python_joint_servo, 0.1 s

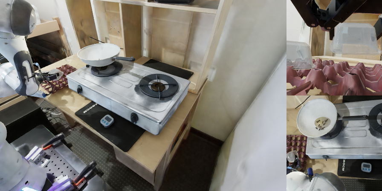R joints 22 42 41 -127 -139 105 143, 426 514 98, 91 30 -31, 32 -95 4, 65. Camera 101 -466 624, 61 44 -65, 58 -81 -1
arm.servo_j([0.379, 0.736, 0.710, -2.209, -2.419, 1.840, 2.504])
arm.gripper.move(0.065)

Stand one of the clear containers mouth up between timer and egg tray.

arm.servo_j([0.340, 0.625, 0.754, -2.275, -2.353, 1.888, 2.473])
arm.gripper.move(0.064)
